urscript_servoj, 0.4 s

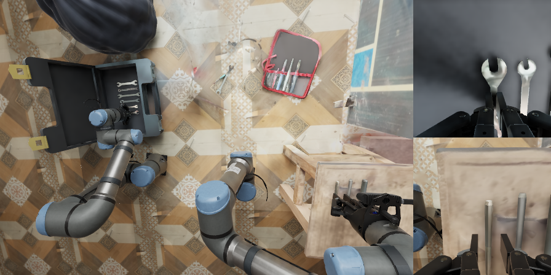R joints 13 -106 68 -52 -90 -84, 193 -534 555, 0 0 -100, 11 -99 0, 26. L joints 97 -91 142 -140 -90 -95, 318 454 26, 0 0 -100, 98 20 0, 6. Camera 470 -143 1175, -21 9 -97, 10 -99 -12
servoj([0.2285, -1.8505, 1.1852, -0.9034, -1.5711, -1.4681]) # right
rq_move(179) # right
servoj([1.7004, -1.5969, 2.4779, -2.4479, -1.5629, -1.6514]) # left
rq_move(237) # left

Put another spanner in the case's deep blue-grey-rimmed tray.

rq_move(180) # right
servoj([1.7004, -1.5865, 2.4825, -2.4633, -1.5629, -1.6514]) # left
rq_move(203) # left
